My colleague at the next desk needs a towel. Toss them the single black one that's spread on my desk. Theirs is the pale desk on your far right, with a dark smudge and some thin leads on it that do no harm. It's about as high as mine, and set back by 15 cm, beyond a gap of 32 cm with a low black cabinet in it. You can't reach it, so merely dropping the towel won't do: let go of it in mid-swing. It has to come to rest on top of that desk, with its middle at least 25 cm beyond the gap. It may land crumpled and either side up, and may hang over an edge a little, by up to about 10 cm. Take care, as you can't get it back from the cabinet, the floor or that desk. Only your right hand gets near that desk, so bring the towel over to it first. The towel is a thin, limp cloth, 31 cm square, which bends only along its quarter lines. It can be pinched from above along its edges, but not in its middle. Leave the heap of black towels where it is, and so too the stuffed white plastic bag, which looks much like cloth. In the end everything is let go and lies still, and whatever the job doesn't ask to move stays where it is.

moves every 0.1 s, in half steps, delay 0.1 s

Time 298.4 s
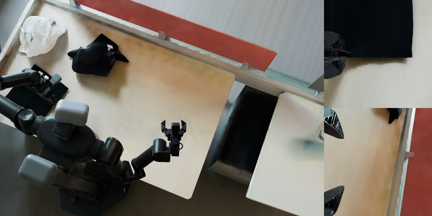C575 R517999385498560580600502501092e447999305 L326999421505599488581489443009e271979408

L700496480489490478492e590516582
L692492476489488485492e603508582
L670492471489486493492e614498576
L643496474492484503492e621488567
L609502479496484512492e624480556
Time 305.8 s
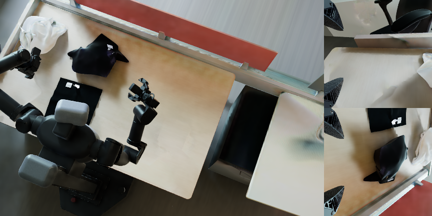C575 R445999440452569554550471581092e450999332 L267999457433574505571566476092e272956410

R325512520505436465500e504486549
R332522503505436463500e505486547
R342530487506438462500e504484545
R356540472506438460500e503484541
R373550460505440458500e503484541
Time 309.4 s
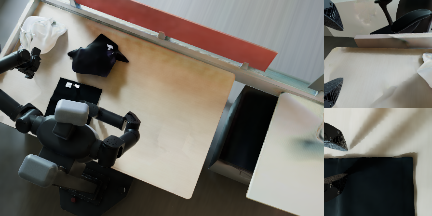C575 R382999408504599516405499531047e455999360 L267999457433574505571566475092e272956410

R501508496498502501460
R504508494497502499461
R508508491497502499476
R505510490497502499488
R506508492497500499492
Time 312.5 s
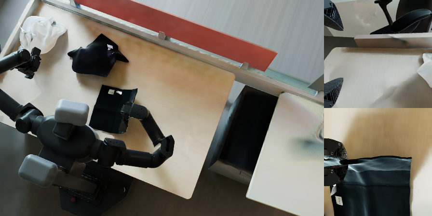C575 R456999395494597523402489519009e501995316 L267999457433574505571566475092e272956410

R614398424506472475492e532386420
R594402421501468472492e520384432
R579410419497468472492e509386444
R562420425493468473492e501394458
R547434432489470474492e496408470
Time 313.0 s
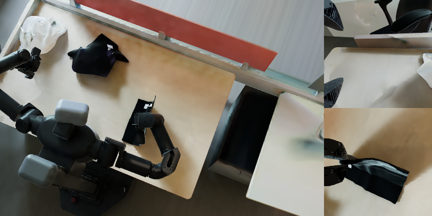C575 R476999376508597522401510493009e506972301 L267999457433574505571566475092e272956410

R536444444491476478492e492426477
R523460461492482484492e491436484
R517476473494490489492e493462492
R503492489e496490495
hold
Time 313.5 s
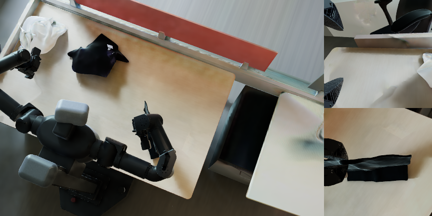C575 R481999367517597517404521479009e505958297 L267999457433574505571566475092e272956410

hold
hold
hold
hold
R507502502e499496498
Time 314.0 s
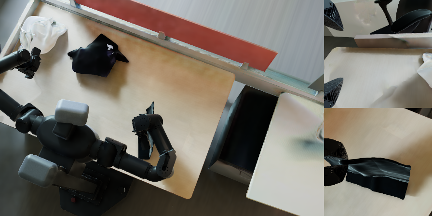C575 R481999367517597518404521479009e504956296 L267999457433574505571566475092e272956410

R528504501501506496492e497486497
R558504502499516492492e494472494
R587502503498524488492e491460492
R618500501499528484492e487448494
R644492497501530477492e480438492
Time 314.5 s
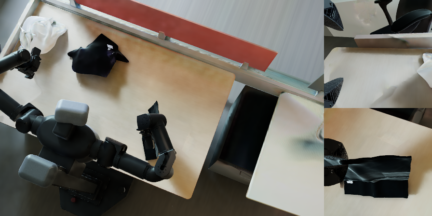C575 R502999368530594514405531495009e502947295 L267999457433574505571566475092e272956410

R670478486501532472492e477430493
R690462477502530468492e472424497
R709436469503528463492e465420503
R716408460501522460492e461418509
R716376454500518456492e456418514
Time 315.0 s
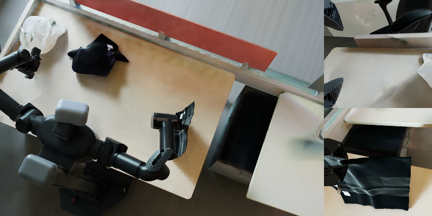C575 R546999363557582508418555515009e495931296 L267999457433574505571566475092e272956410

R704348449495512453492e453422522
R687322449493506452492e449426525
R663304450489502455492e448430528
R634294454484500459492e447438530
R605294461482498459492e450446533
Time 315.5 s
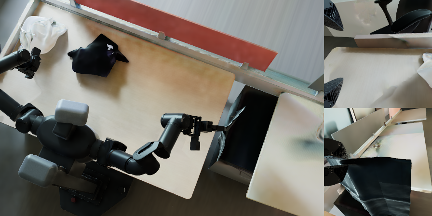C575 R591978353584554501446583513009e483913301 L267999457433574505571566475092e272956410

R577306470482498464492e453454530
R553328474480498471492e459464528
R534354482482498477492e466472524
R518392485486500484492e473480520
R510436491492500490492e485488511
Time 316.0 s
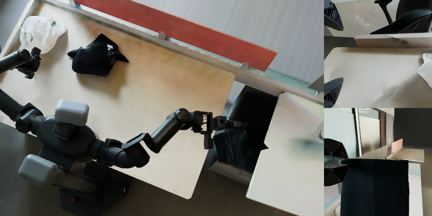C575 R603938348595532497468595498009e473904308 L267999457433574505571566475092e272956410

R504474494e493496504
R503496495
hold
hold
hold
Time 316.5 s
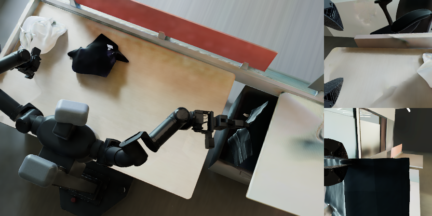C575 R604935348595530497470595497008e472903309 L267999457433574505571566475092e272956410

hold
hold
R513492487502500499492e504504494
R541478457510500499492e514514472
R575464408521500499492e528530444
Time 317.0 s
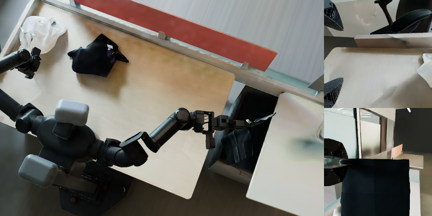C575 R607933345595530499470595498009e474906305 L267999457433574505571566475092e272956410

R598466358525502500492e538546424
R603484321522502501492e544562416
R592518305514502504492e546574417
R573552307507502508492e544578429
R554574337502502512492e539576445
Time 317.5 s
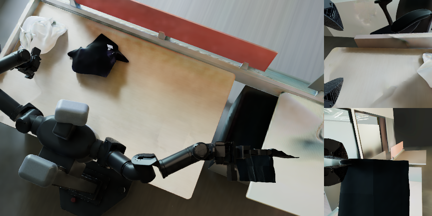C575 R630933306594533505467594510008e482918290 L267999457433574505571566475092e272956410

R534576373497502511492e530564463
R518554427498500507492e518540479
R506524468e508516491
R502506493
hold
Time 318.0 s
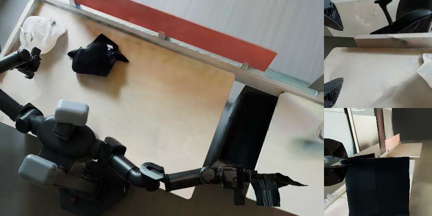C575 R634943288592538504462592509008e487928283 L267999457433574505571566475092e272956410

hold
hold
hold
hold
hold
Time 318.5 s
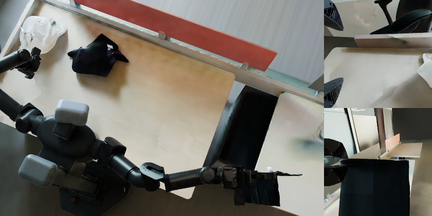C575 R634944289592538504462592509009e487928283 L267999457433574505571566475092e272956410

hold
hold
hold
hold
hold
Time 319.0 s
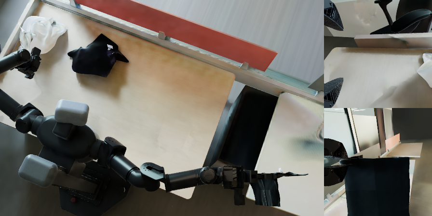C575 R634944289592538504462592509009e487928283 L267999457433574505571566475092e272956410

hold
hold
hold
hold
hold
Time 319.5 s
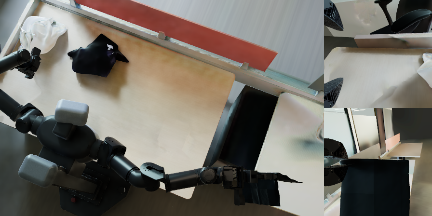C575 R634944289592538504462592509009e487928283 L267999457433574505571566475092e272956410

hold
hold
hold
hold
hold
